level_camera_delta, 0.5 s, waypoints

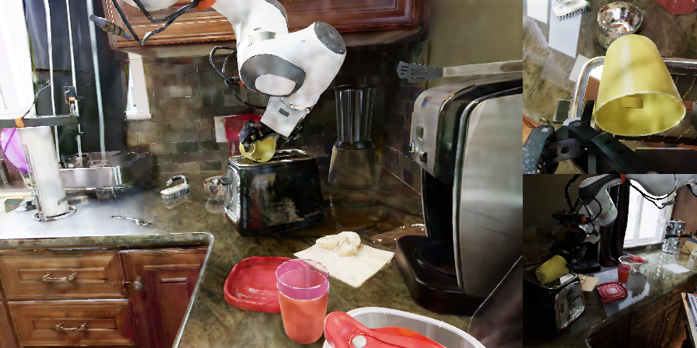R -6 150 796, -36 64 68, 90 3 44, 88. Camera 365, -1 27 96, 100 5 0

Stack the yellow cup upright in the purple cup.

R497505496501498497460
